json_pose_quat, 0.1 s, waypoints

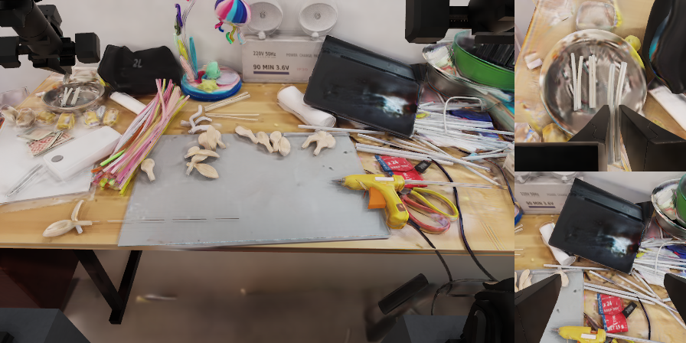R 351 -303 276, 75 0 -66, 1 -100 1, 86. L 559 400 102, 49 10 -87, 20 -98 0, 6. Camera -122 -27 456, 72 -1 -69, 1 -100 2
{"right": {"position": [0.351, -0.303, 0.276], "rotation": [0.002, 0.912, 0.009, 0.411], "gripper": 0.086}, "left": {"position": [0.559, 0.400, 0.102], "rotation": [0.025, -0.961, -0.095, -0.258], "gripper": 0.006}}

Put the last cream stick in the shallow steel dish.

{"right": {"rotation": [0.002, 0.911, 0.009, 0.412]}, "left": {"position": [0.569, 0.401, 0.087], "rotation": [0.024, -0.961, -0.094, -0.258], "gripper": 0.000}}
